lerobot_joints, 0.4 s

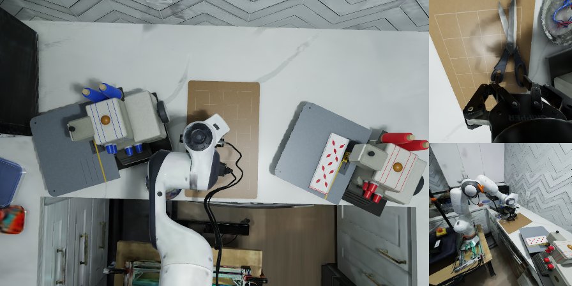R joints -20 9 19 -119 -4 129 2, 572 -20 39, 0 0 -100, 4 100 0, 69. Camera 536 -60 1147, 3 0 -100, 7 -100 0
{"j1.pos": -20.2, "j2.pos": 8.6, "j3.pos": 18.7, "j4.pos": -119.4, "j5.pos": -3.7, "j6.pos": 128.8, "j7.pos": 1.8, "grip.pos": 78}

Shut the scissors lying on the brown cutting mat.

{"j1.pos": -20.3, "j2.pos": 9.2, "j3.pos": 18.7, "j4.pos": -119.2, "j5.pos": -3.7, "j6.pos": 129.1, "j7.pos": 1.6, "grip.pos": 78}
